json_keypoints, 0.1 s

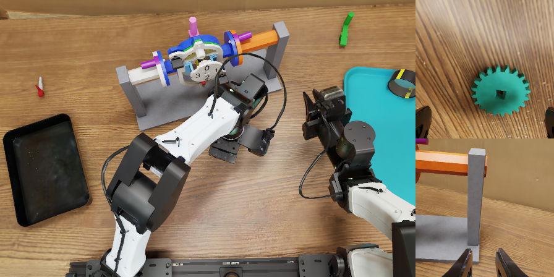R 385 -187 171, 95 26 -20, 28 -96 9, 20. L 319 -1 52, 4 -3 -100, -93 36 -4, 88. Camera 30 42 908, 33 2 -94, -2 -100 -2
{"right": {"points": [271.1, -217.8, 194.3, 378.8, -167.3, 168.7, 390.2, -206.0, 172.3]}, "left": {"points": [314.2, 1.9, 172.3, 268.2, 17.9, 49.9, 369.3, -20.7, 54.8]}}

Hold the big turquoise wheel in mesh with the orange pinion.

{"right": {"points": [271.3, -217.8, 194.4, 379.0, -167.1, 168.9, 390.5, -206.1, 172.6]}, "left": {"points": [308.5, 4.6, 148.5, 258.5, 25.3, 28.3, 359.4, -16.3, 28.7]}}
